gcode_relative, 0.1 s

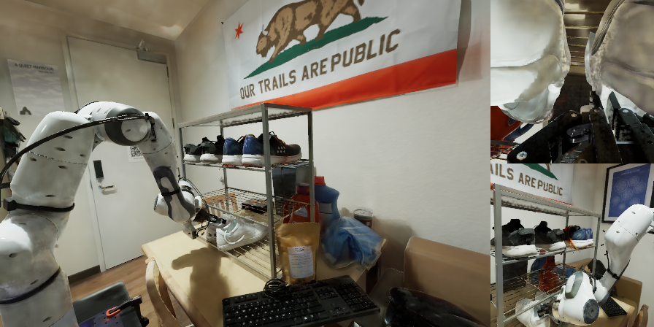R 641 151 119, 86 -16 -49, 13 99 -9, 11. Camera 86 -651 527, 67 73 -12, 73 -68 -7

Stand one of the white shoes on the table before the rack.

G91 G1 X-11.3 Y2.6 Z5.5 A0.0 B0.0 C0.0 S0.0
